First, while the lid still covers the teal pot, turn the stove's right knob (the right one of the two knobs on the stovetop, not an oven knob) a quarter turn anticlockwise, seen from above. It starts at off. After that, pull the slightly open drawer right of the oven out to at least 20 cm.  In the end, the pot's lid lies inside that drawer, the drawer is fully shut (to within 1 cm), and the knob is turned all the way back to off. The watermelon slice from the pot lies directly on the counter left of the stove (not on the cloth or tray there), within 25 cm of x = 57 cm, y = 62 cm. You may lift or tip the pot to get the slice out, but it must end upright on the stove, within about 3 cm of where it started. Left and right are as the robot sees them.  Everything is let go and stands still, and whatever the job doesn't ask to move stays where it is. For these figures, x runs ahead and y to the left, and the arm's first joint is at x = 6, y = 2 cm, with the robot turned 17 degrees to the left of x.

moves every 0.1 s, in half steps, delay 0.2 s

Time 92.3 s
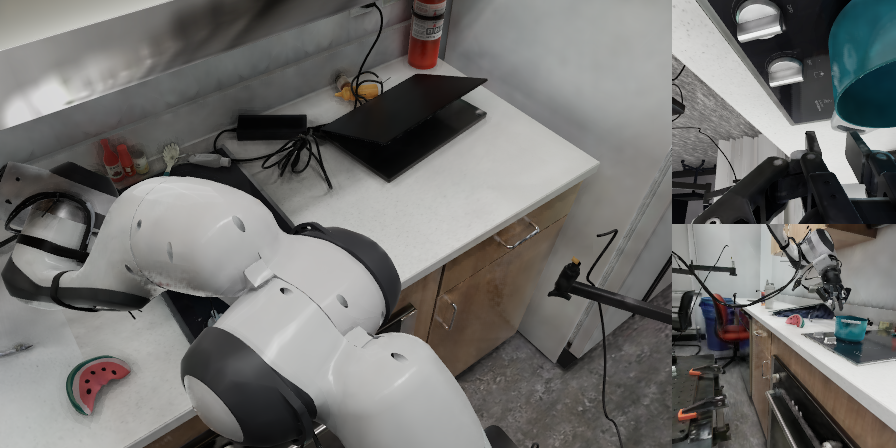C548 R453694400567571521472499596026e497611314

R522464475
R514478485
R510488491
R507490494
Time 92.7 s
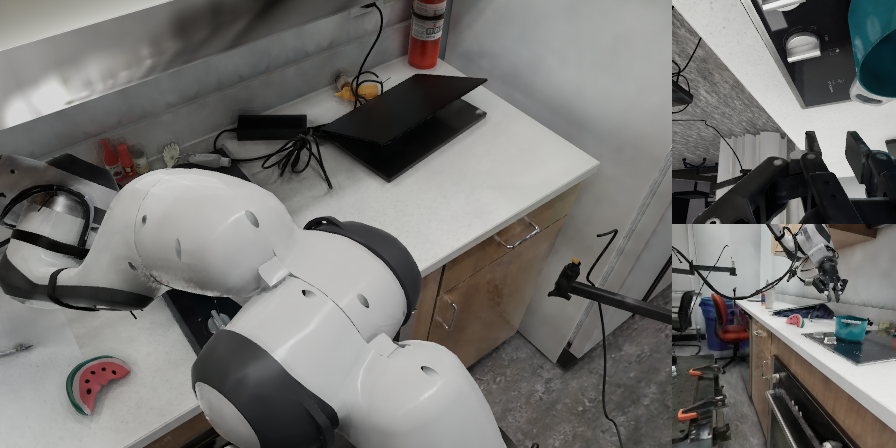C548 R456688396567571521472499596026e500605311

R503488497
R501486498
R501488498
R500492500
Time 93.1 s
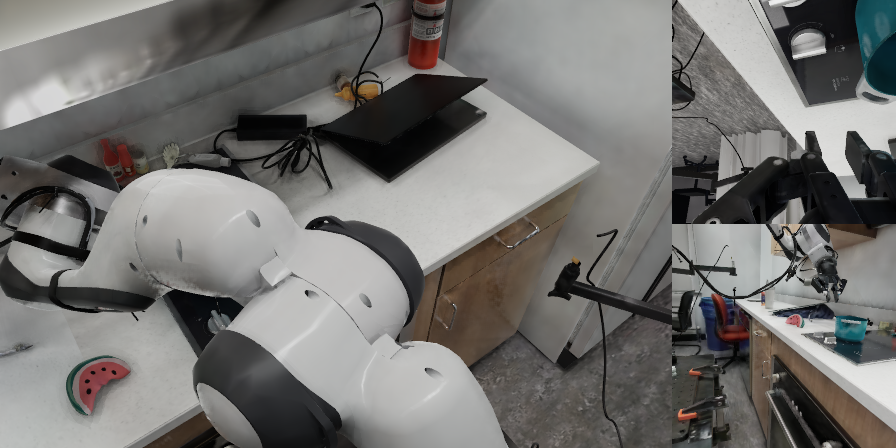C548 R457688395568570521471500596026e500605310

R498496501
hold
R496502501
R497502503
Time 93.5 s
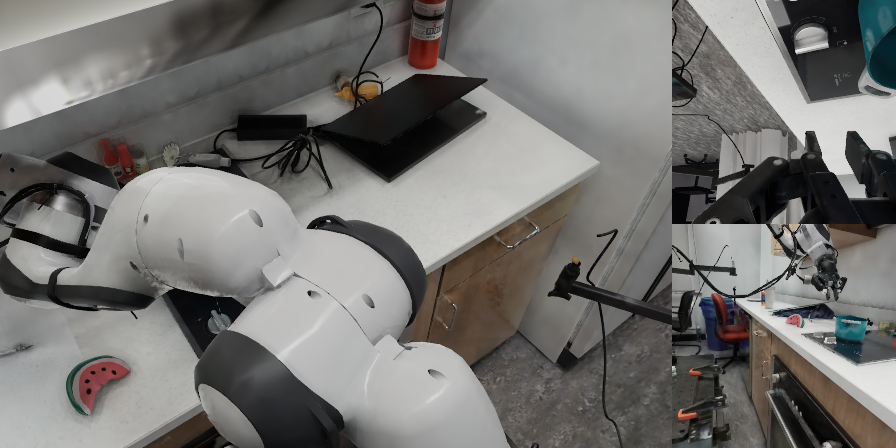C548 R458686395568570520471500596026e501604310

R497502503
R497502503
R497502503
R497502503
R497502503
R499504502
R499504502
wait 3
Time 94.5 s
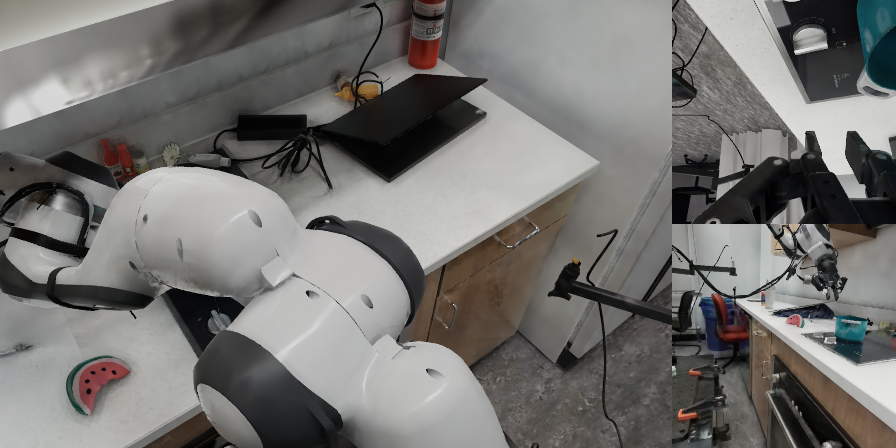C548 R458686395568570520472500596026e501604310

hold
hold
hold
hold
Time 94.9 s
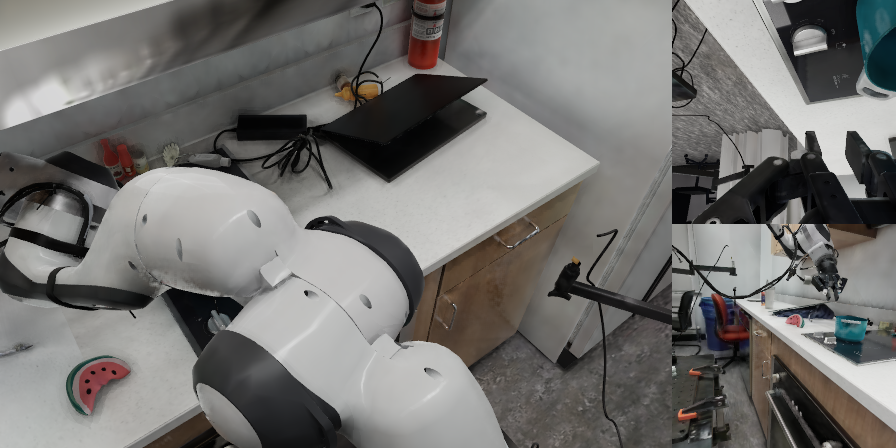C548 R457686395568570520472500596026e500605310

hold
hold
hold
hold
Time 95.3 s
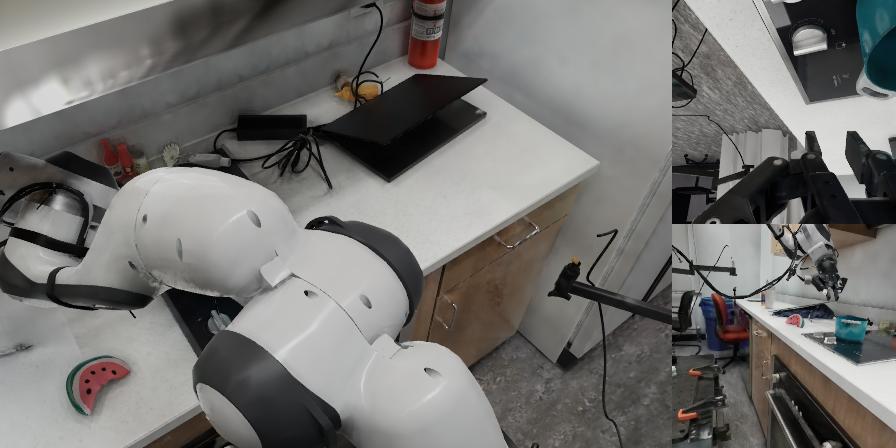C548 R457686395568570520472500596026e500605310

hold
hold
hold
hold
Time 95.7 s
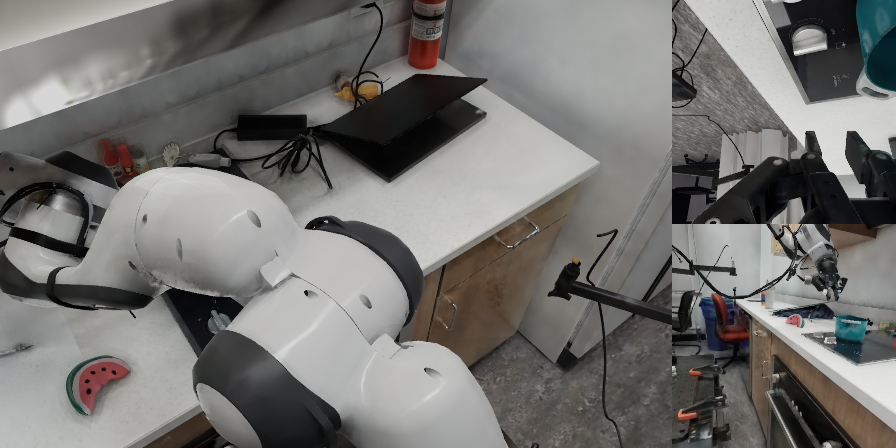C548 R457686395568570520472500596026e500605310

done
